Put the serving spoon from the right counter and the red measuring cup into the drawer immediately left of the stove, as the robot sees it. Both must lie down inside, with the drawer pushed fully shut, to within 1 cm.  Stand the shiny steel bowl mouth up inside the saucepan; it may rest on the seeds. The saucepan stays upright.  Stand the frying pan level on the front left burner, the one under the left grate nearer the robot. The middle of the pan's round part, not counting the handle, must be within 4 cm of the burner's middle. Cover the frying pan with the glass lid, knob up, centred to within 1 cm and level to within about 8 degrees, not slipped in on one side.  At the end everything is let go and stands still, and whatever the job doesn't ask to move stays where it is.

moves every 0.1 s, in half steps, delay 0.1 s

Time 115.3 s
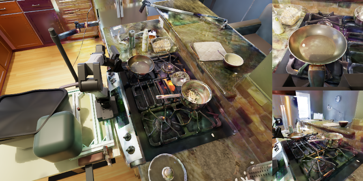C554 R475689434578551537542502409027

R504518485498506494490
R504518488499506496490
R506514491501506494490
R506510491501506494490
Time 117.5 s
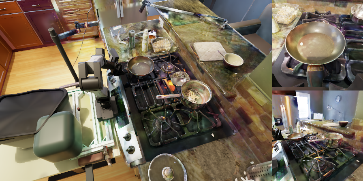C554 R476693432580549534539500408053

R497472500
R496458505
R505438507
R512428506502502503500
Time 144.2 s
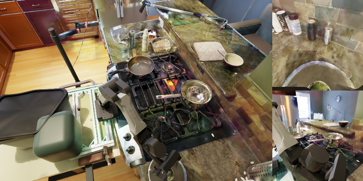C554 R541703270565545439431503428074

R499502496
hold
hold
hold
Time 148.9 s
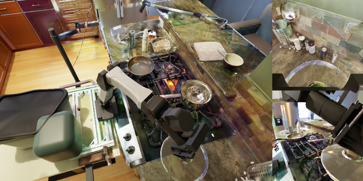C554 R551652281565552444434501425040

R509438489487504482490
R512434486485504482490
R514432485483504480490
R514432485483504480490
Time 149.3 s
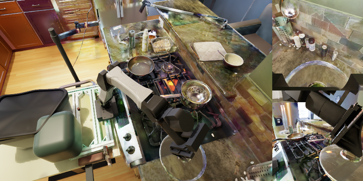C554 R550653281564554445434501425040

R514434488485504482490
R514436488485502482490
R513442491486502483490
R510454493490500485490
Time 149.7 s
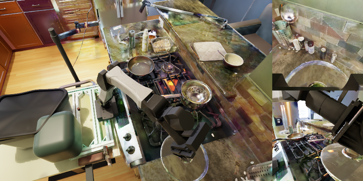C554 R551650280565550442433502426040

R503466498493500490490
R498472501495500493490
R497480502
R497486502
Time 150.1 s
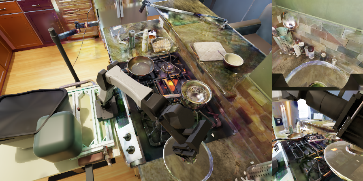C554 R552647279567545441433502426040

R498496501
R500504500
R500510500
R500510500
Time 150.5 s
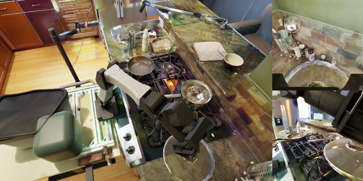C554 R552644279567543440433502426040

R500510500
R500510500
R500510500
R500510500
R500508500
R500508500
R500508500
R506510508501498502490
R519510531501490502490
R539514566502482503490
R561518611502470503490
R578522658501458504490
R581520698500448503490
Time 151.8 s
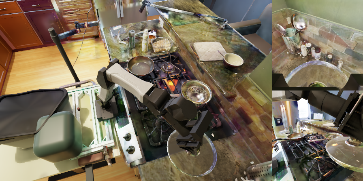C554 R559646289571545446439502421040

R577512727498440501490
R565506748498434497490
R546508766497430495490
R520514782497426495490
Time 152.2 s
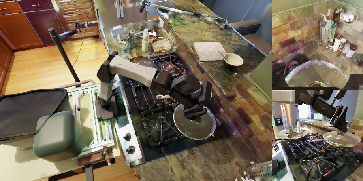C554 R572650327584548473467503406040

R493522789496422498490
R465528790496420498490
R436532783498418497490
R406536769498420497490
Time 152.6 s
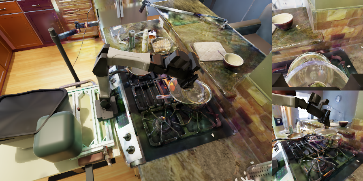C554 R571654377587548510510503401040

R381538751498420497490
R364538726498422497490
R351540698499426496490
R346540667499432496490
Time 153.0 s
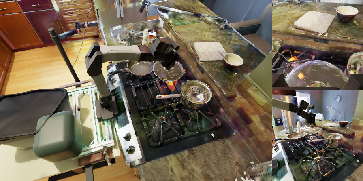C554 R551660420574548547552504415040

R348540639499436496490
R357538613499442496490
R373536587499450496490
R393532563499458496490
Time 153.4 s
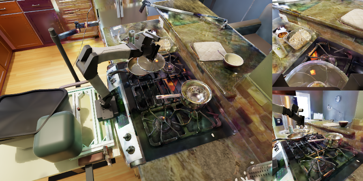C554 R526665444553548570578504437040

R418526543499468496490
R447520525499478496490
R474516511499486496490
R491514504499492496490
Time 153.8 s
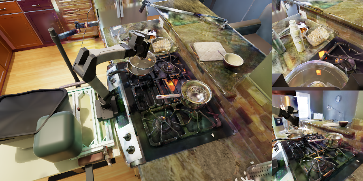C554 R513668452542548577587504450039

R496514501498494497490
R494516499
R493518497
R493518497
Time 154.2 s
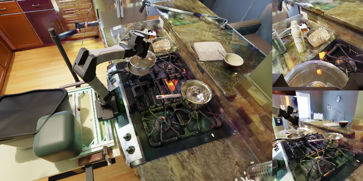C554 R513667452542547578587503451039

R494516499
R494508499
R498502501
hold
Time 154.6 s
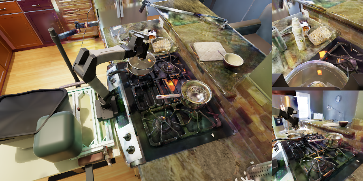C554 R512669452540548578588503453039

hold
hold
hold
R494510502
R489520505
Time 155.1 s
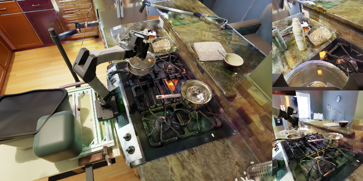C554 R512669452540547578588502453039

R489530505
R495534503
R503526500
R508520501503506498490
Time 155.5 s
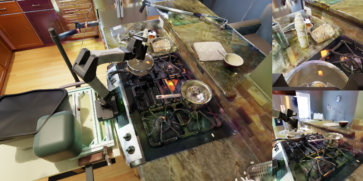C554 R510674452538548579589503455039

R510518503503506498490
R510518503502506499490
R510520503
R510524503
